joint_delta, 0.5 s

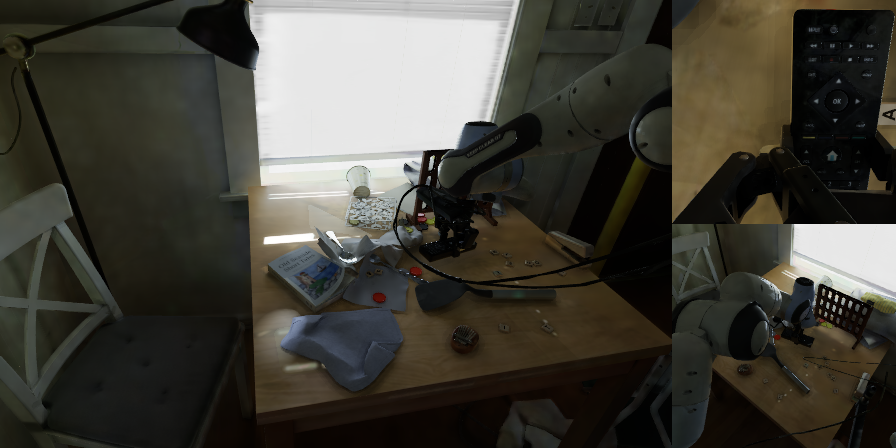R joints -10 46 -13 -90 14 135 81, 656 -245 40, 1 1 -100, 94 -34 1, 55. Camera 282 607 646, 58 -62 -53, -72 -70 3

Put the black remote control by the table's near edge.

R508473489488488479506460
